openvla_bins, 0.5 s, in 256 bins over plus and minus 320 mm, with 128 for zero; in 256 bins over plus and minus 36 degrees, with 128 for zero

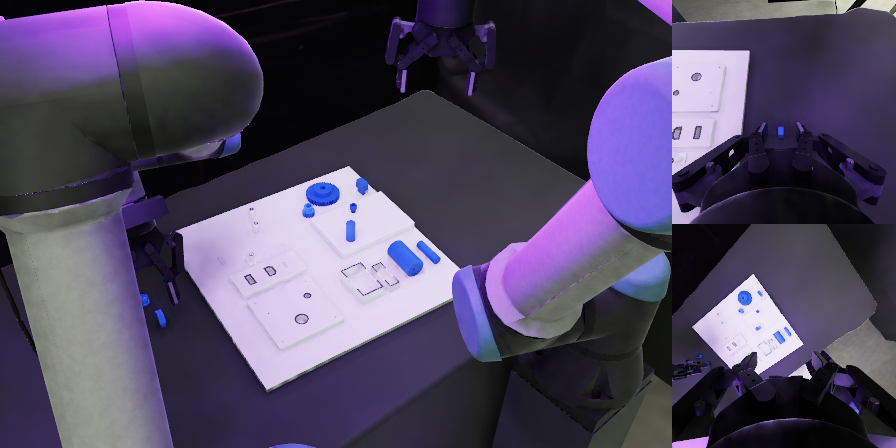R 141 -193 1013, -2 75 66, 100 6 -4, 85. L -270 114 1071, 26 93 26, -85 35 -41, 43. Camera 835, 0 -76 -65

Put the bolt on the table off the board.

128 128 128 128 128 128 255 128 128 128 128 128 128 129
